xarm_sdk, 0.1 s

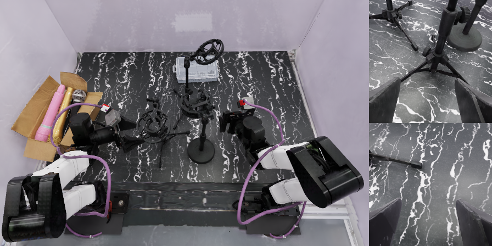R 329 -180 71, 93 25 -28, 23 -97 -13, 70. L 235 169 114, 38 -91 -13, -91 -40 12, 71. Camera -131 -17 834, 49 2 -87, 1 -100 -2
right.set_servo_cartesian([329.3, -179.6, 71.3, -155.5, -72.3, -10.3])
right.set_gripper_position(695)
left.set_servo_cartesian([234.5, 168.8, 114.4, 139.0, -79.8, -26.0])
left.set_gripper_position(702)

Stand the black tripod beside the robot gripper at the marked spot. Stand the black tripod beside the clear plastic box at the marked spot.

right.set_servo_cartesian([340.7, -137.1, 91.5, -147.5, -80.5, -7.8])
right.set_gripper_position(692)
left.set_servo_cartesian([222.2, 158.0, 119.0, 165.4, -85.2, -59.0])
left.set_gripper_position(692)
